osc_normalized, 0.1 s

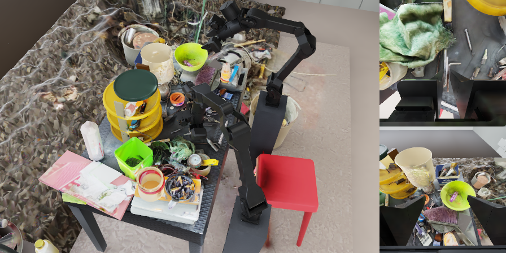R 354 -311 288, 78 -1 -63, 0 -100 1, 86. L 309 27 60, 11 8 -99, 43 -90 -2, 8. Camera 79 850 1157, 18 -60 -78, -96 -29 0

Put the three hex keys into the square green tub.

[0.000, 0.000, 0.000, 0.000, 0.000, 0.000, -1.00, 0.057, 0.085, 0.089, 0.014, -0.028, -0.093, 1.00]
